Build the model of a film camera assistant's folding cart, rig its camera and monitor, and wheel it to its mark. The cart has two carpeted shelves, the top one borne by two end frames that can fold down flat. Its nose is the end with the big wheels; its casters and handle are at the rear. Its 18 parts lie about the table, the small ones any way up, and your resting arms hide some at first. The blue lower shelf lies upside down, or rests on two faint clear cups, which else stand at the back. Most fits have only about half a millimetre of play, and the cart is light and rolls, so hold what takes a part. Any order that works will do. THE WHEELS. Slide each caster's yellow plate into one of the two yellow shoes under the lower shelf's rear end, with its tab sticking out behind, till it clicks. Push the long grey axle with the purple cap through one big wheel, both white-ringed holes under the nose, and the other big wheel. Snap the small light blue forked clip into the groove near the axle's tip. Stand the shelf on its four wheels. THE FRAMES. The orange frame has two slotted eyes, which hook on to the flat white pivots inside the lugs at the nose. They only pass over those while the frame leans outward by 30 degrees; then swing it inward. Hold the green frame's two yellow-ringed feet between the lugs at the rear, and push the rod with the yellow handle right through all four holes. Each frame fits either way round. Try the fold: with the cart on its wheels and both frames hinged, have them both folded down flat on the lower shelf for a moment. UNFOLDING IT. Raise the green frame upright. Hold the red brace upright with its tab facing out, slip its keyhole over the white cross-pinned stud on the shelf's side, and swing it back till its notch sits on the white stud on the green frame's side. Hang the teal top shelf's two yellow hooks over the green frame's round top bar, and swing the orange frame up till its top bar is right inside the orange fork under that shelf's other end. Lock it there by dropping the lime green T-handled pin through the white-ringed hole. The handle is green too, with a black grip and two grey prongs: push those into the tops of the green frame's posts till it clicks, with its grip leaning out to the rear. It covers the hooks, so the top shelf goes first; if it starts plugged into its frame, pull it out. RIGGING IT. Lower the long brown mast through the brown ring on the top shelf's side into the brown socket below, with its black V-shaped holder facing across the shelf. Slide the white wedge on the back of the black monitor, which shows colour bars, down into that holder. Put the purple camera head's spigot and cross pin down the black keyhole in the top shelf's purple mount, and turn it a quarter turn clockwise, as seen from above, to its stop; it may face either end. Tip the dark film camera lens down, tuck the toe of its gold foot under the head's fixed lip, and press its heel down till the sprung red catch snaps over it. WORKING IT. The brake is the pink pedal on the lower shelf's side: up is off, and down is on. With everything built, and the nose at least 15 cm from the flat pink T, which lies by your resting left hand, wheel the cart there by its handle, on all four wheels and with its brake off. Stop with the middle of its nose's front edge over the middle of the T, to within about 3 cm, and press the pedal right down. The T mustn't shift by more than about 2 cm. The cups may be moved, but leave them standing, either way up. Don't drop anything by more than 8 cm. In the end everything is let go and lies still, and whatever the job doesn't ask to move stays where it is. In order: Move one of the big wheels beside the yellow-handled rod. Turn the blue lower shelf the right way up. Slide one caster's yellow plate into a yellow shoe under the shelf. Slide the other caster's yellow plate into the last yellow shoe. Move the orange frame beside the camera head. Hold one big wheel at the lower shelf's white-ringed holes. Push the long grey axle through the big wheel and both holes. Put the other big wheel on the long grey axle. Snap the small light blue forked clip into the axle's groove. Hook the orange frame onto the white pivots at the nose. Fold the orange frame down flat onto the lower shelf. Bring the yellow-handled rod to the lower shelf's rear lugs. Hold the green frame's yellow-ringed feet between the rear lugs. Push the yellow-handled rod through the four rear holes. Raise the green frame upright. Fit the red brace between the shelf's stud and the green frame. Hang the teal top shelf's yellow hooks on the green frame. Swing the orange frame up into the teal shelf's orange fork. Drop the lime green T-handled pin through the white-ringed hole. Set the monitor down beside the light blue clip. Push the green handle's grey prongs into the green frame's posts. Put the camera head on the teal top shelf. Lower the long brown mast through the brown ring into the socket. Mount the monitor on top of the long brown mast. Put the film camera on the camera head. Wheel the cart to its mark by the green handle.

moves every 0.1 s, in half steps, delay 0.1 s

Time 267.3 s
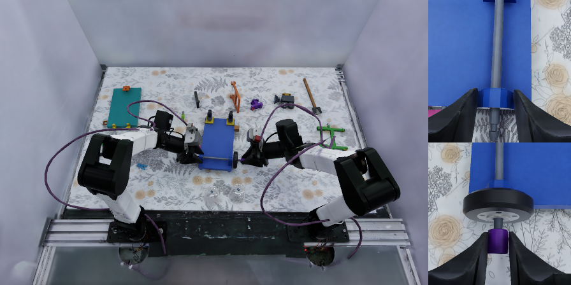C560 R523718354409540508509500600017 L492719357590543494494499400030

R476502505
R481502505
R488502503
R492502503
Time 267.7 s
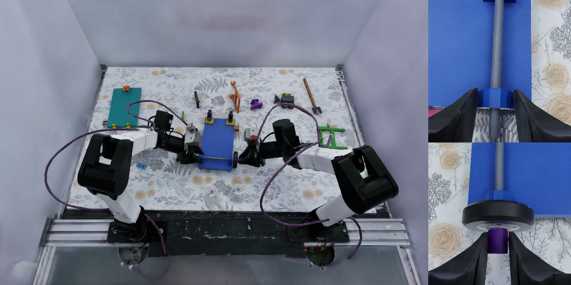C560 R521718354409540508509500600017 L492719357590543494494499400030

R492502503
R492502503
R492502503
R492502503
R492502503
R492502503
R492502503
R492502503
R492502503
R492502503
R492502503
R495500502
R498498499500500500490
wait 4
L501500498500500500522
L501500498500500500522
L501500498500500500521
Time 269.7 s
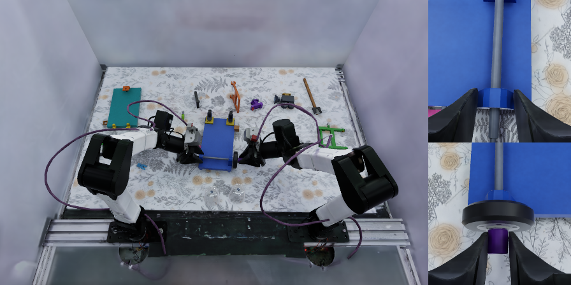C560 R520718353409540508509501600017 L492719358590543495494500400049

L498502495
R504498506 L497504492
R504498506 L495504491495500502500
R504498506 L495504491
R504498506 L495504491
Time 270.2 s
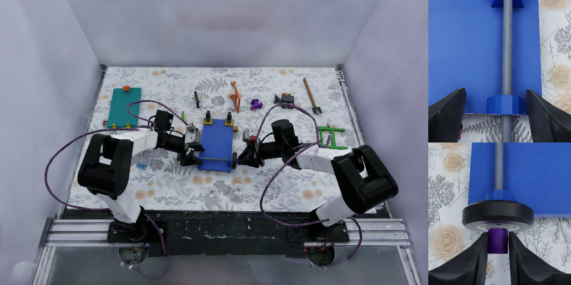C560 R520718353408540507508501600017 L492718358590543495494501400052

R504498506 L496502494
R505498504 L497502497
R503498503
hold
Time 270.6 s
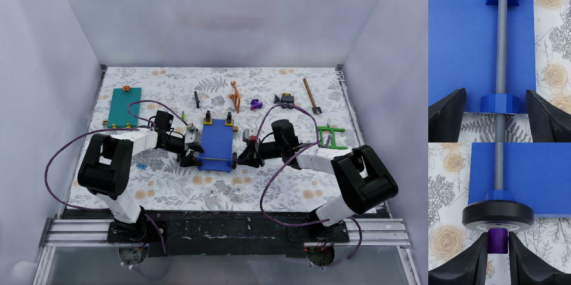C560 R520718353408540507508501600017 L492719357590543494494498400052

hold
hold
hold
L495492502
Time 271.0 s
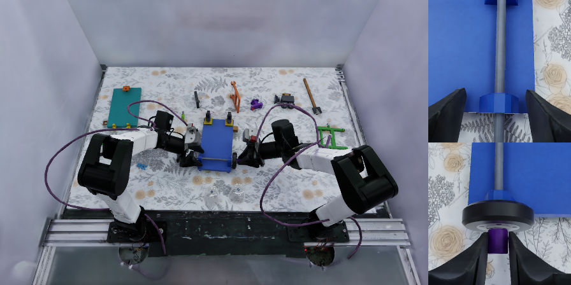C560 R520718353408540507508501600017 L492719357590543494494499400052

L488486502
L480476502
L473466508
L468458512
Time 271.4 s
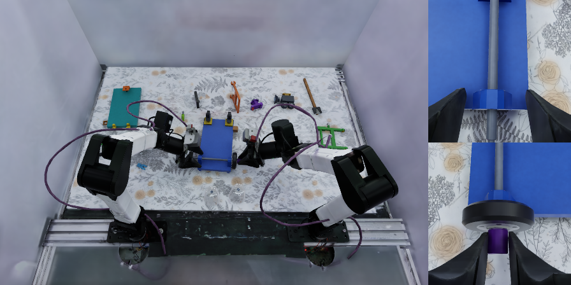C560 R520718353408540507508501600017 L490718356589544493493498400052

L470458509
L460466507501500498536
L451472507499500497536
L432474512498494499526
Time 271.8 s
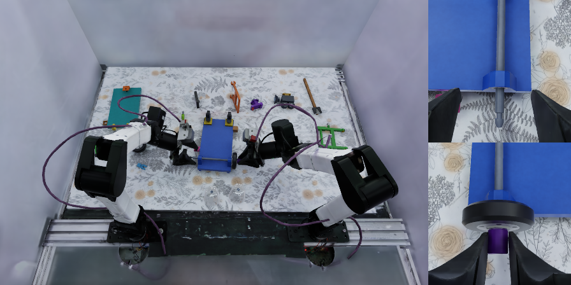C560 R520718353408540507508502600017 L484713358590544495494500400086

L421478512496490498500
L421488507494488499500
L423494506492478499500
L427494508491466500500
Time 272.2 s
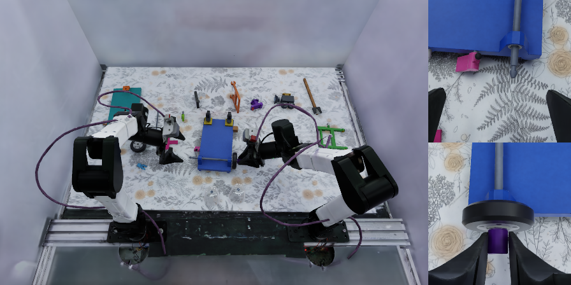C560 R520718353409540507508502600017 L472710362590544503502501400088

L432496510493456501500
L435496509495450502500
L439496515495446502500
L440502524494442504500
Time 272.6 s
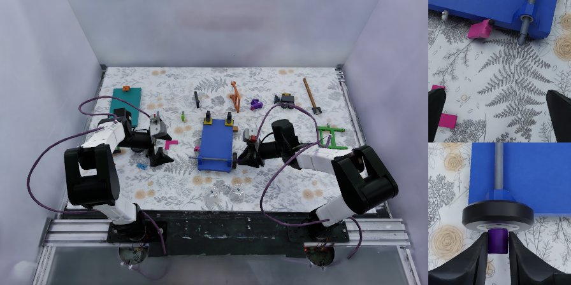C560 R520718353409540507509502600017 L463708362587544521523500403088

L438508528493440506500
L436510531492438508500
L431508533492436508500
L428508536492436508500
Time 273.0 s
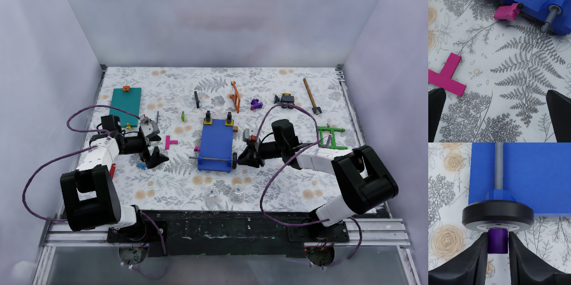C560 R520718353409540507509502600017 L456708364578546542548499412088

L421510536493434506500
L419512537495434507500
L408516536495432507500
L400518540497432507500
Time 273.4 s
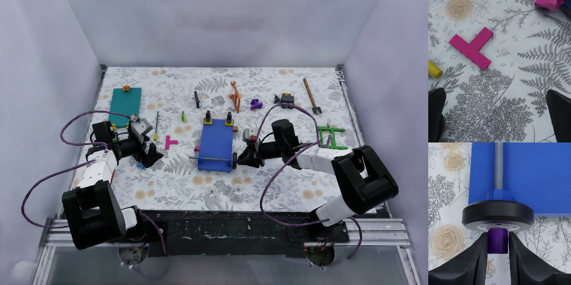C560 R520718353409540507509502600017 L447710367564548560569498428088

L396526538498444506500
L404530535498458506500
L417530530500470504500
L432530525500478504500
